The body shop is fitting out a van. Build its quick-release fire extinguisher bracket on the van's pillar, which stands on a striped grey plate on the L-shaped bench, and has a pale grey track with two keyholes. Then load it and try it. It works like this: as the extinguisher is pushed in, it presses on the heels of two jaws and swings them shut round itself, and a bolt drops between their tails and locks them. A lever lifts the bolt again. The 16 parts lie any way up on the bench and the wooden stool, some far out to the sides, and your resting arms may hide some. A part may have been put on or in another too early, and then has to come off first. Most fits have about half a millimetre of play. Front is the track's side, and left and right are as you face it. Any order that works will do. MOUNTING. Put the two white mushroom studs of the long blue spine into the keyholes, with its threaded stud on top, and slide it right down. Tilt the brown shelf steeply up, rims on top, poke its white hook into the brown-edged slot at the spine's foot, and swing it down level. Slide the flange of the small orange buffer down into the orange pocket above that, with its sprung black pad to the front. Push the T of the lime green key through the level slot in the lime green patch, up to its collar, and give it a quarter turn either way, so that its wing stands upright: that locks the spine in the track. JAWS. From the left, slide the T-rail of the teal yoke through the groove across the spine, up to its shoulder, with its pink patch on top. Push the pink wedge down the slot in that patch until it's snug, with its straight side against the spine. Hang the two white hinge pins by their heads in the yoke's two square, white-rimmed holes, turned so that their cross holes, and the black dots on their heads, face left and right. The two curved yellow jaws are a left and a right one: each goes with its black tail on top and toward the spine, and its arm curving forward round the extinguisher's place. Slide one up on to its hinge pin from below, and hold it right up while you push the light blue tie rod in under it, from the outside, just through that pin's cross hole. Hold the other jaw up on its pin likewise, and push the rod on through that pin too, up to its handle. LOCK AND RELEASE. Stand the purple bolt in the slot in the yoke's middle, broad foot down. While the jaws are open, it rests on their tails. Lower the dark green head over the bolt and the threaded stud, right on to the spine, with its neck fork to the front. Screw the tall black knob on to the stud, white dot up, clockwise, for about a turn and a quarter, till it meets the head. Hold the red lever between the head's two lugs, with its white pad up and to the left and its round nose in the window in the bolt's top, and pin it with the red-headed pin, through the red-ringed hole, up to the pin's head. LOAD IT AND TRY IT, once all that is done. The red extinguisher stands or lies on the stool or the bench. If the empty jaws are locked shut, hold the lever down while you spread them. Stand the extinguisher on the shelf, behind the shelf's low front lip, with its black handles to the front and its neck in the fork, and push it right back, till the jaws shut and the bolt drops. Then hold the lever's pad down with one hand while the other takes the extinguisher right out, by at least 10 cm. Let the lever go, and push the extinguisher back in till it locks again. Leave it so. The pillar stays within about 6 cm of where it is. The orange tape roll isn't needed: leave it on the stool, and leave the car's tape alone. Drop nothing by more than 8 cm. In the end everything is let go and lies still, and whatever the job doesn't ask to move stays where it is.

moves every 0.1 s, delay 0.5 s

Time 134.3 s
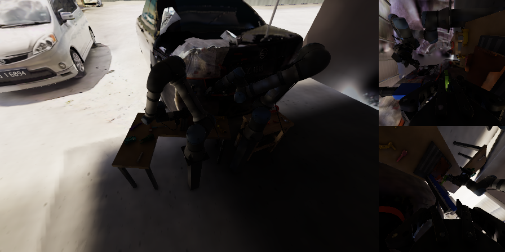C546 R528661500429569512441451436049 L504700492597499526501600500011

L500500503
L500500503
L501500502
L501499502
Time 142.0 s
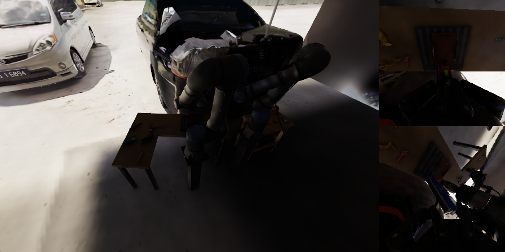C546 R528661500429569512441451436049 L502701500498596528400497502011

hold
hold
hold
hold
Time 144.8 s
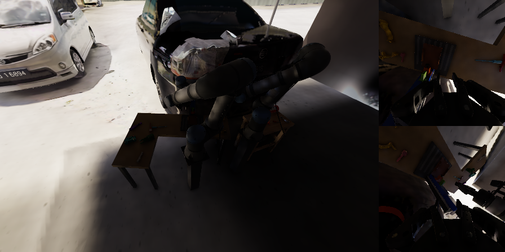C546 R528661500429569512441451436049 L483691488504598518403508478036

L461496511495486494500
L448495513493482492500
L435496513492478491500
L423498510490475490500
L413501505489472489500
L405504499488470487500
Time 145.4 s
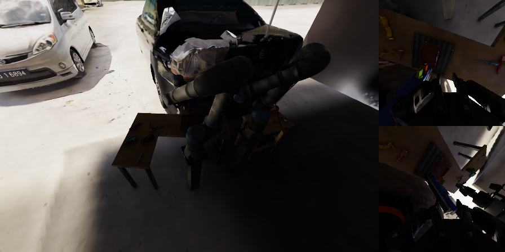C546 R528661500429569512441451436049 L478691490505599515405509471036

L400509491487468486500
L395513481487467485500
L395518471486466485500
L396522460486466485500
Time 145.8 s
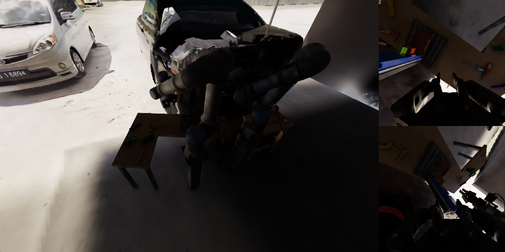C546 R528661500429569512441451436049 L453689494513599507418515444036

L401527451486466484500
L408530443487467484500
L417532437488468484500
L427533433488470484500
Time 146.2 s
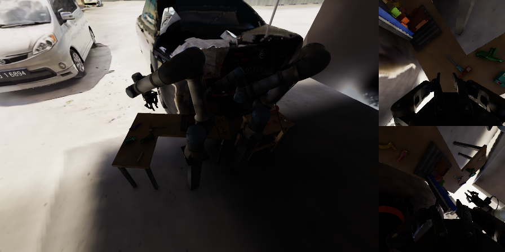C546 R528661500429569512441451436049 L417693490530595500450516415036

L439533432489472484500
L450532434490475485500
L460530438492478487500
L469527445493482489500
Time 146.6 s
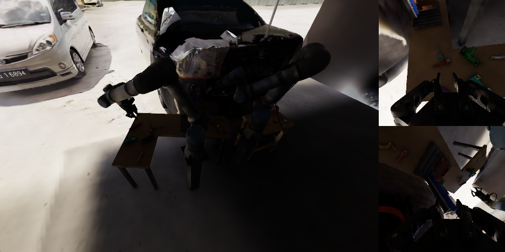C546 R528661500429569512441451436049 L381702472548588501493505400036

L479523455494485490500
L486517466496489492500
L492511479498493495500
L497505491499498498500
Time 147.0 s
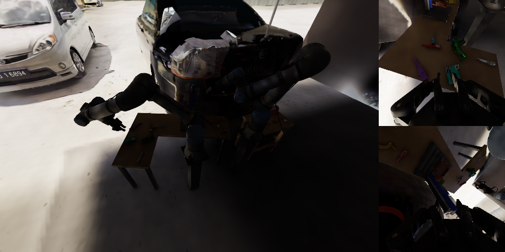C546 R528661500429569512441451436049 L357715444564576510529488405036

L500502498
hold
hold
hold
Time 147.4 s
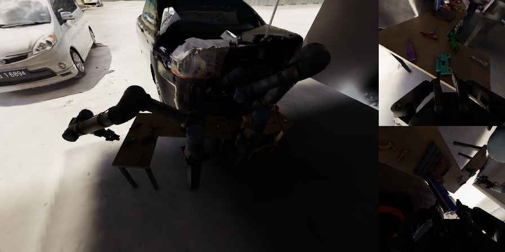C546 R528661500429569512441451436049 L351721431569570517542479412036

hold
L500500500500500500536
L500500500500500500536
L500500500500500500536
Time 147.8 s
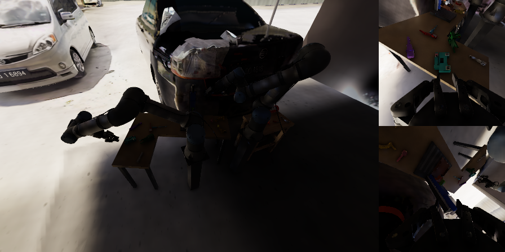C546 R528661500429569512441451436049 L351722430570570516542479412036

L500500500500500500523
L500500500500500500510
hold
hold
hold
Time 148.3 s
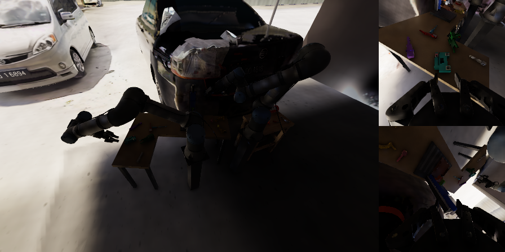C546 R528661500429569512441451436049 L351722430570570516542479412055

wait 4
L504504501
L508509502
L511512503
L510510503
L509509503
L509509503
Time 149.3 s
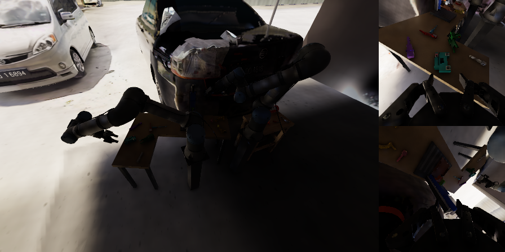C546 R528661500429569512441451436049 L351722430570570516542479412072

L509509503500499501500
L511510503
L508507503
L507506502
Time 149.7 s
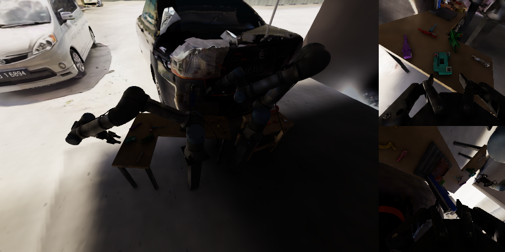C546 R528661500429569512441451436049 L355727431570569516542478412072

L506505502
L504503501
hold
L499498500500500500460
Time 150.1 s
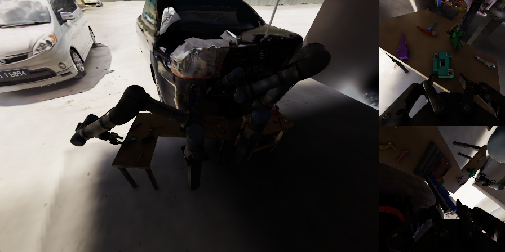C546 R528661500429569512441451436049 L359731432570570517542478412072

L499498500500500500460
L499499500500500500460
L500500500500500500460
L500500500500500500460
